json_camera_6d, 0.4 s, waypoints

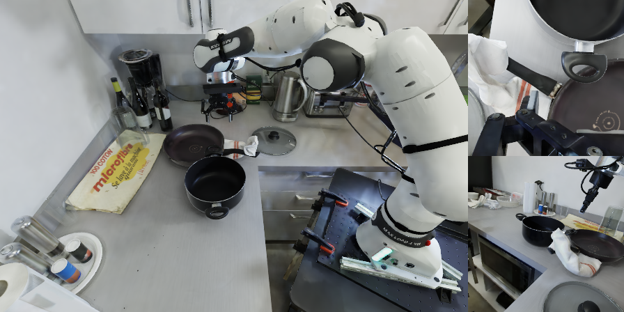R -63 -142 937, 0 88 47, -99 8 -15, 89. Camera 760, 0 -73 -68
{"arm": {"position": [-0.063, -0.142, 0.937], "rotation": [0.168, 0.464, -0.870, -0.986, 0.079, -0.148], "gripper": 0.089}}

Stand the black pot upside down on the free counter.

{"arm": {"position": [-0.092, -0.059, 0.973], "rotation": [0.095, 0.446, -0.890, -0.995, 0.069, -0.071], "gripper": 0.089}}
